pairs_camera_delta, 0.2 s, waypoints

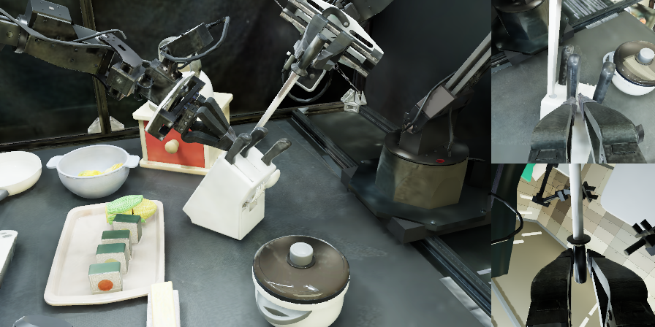R 80 -133 587, -45 54 -71, 80 60 -6, 13. L -19 -27 656, 84 54 9, -20 46 -86, 0. Camera 435, 0 -88 -48

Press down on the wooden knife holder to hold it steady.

R: position x=+1 y=+1 z=-2 rotation rx=+0.2 ry=-0.4 rz=-0.4 grip=-13 | L: position x=-2 y=+11 z=+5 rotation rx=+0.1 ry=-0.1 rz=+0.5
